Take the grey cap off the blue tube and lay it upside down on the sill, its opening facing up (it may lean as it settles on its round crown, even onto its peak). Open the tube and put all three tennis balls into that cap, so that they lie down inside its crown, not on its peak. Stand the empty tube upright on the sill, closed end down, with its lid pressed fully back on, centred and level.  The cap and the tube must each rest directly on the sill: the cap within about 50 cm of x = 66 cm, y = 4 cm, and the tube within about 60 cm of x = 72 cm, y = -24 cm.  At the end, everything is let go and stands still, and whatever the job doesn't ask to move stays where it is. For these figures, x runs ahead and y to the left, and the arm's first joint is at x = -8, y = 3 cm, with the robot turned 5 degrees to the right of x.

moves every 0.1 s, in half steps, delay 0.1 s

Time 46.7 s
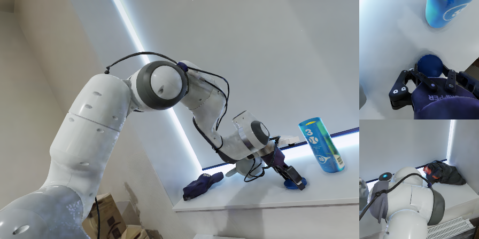C498 R575603424521598499496500400077e494470359

hold
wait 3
R498500498500500500514
R498500498500500500510
R498500498500500500510
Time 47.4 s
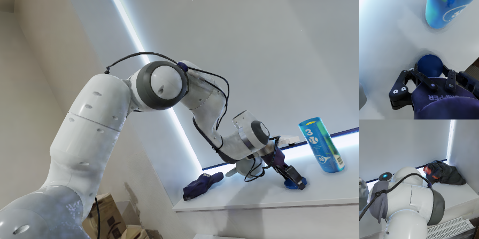C498 R576603424521598499496500400082e494470359

R498500498500500500506
hold
hold
hold
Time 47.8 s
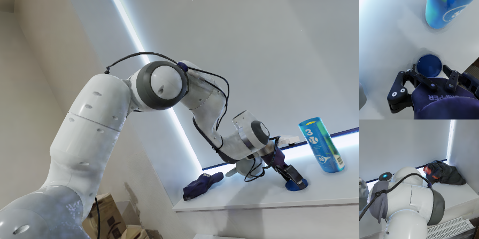C498 R576602424521598499496500400087e493469360

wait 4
R504452499499500496500
R510402498498502490500
R524376497495506475500
R531364494490508461500
R531384490488512451500
R526412489488512449500
